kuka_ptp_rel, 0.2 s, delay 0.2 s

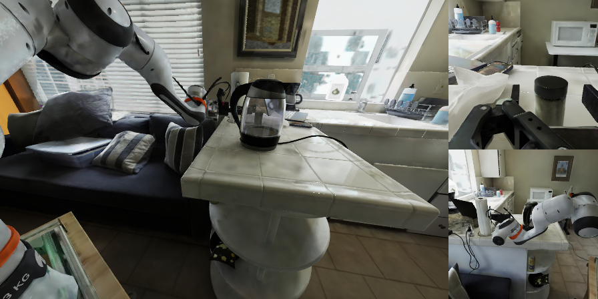R joints 39 56 -33 -77 -74 118 -54, 824 3 97, 52 -85 -4, -85 -52 1, 69. Camera 116 -319 228, 75 51 -43, 57 -82 3

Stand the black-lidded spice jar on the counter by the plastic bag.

PTP_REL {A1 0.51, A2 -0.55, A3 -0.03, A4 -0.35, A5 0.10, A6 -0.31, A7 -0.23}
GRIP(68.3)
